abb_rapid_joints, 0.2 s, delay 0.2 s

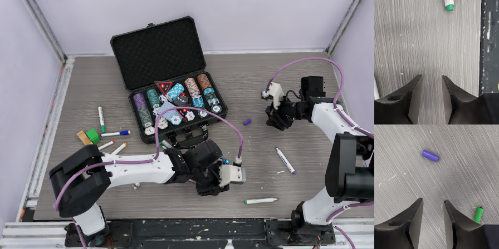R joints -5 92 57 -27 -37 -56, 359 -254 90, 42 57 -71, 85 -51 10, 28. L joints -64 97 54 -12 19 22, 130 -59 52, -6 -63 -77, -100 4 4, 25. Camera -159 8 951, 50 2 -86, -1 -100 -3
T_ROB_R: MoveAbsJ [-4.9,91.8,57.3,-27.4,-36.7,-56.3], vmax, fine, tool0;
T_ROB_R: g_MoveTo 28.3;
T_ROB_L: MoveAbsJ [-64.0,96.8,54.4,-12.2,18.8,21.8], vmax, fine, tool0;
T_ROB_L: g_MoveTo 24.9;

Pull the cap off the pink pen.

T_ROB_R: MoveAbsJ [5.9,80.1,48.6,-22.8,-32.4,-57.6], vmax, fine, tool0;
T_ROB_R: g_MoveTo 38.6;
T_ROB_L: MoveAbsJ [-52.2,88.7,49.8,-18.0,31.3,39.9], vmax, fine, tool0;
T_ROB_L: g_MoveTo 32.2;
